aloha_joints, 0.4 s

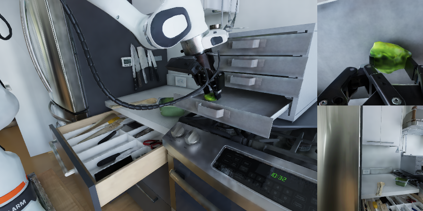R joints -29 1 7 -124 2 148 -3, 590 -238 166, 34 -14 -93, 36 93 -1, 50. Camera 60 -500 339, 66 67 -33, 69 -72 -7
[-0.510, 0.017, 0.123, -2.162, 0.038, 2.588, -0.050, 0.56]

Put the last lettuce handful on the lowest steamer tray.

[-0.520, -0.060, 0.103, -2.152, 0.104, 2.497, -0.178, 1.00]
